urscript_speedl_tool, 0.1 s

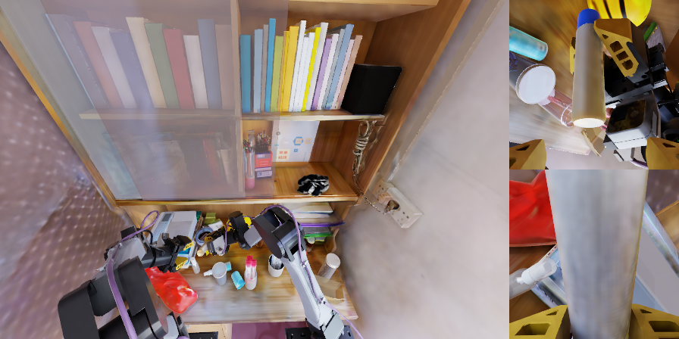R -197 703 414, -94 33 -10, -33 -73 60, 28. L -240 612 331, 54 66 52, 35 -74 57, 51. Camera 896, 1 57 82, 100 -2 0

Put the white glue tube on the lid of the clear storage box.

speedl(in_tool([-0.005, -0.009, 0.005, 0.00, 0.00, 0.00]), a=5) # right
rq_move(255) # right
speedl(in_tool([0.000, 0.000, 0.000, 0.00, 0.00, 0.00]), a=5) # left
rq_move(119) # left
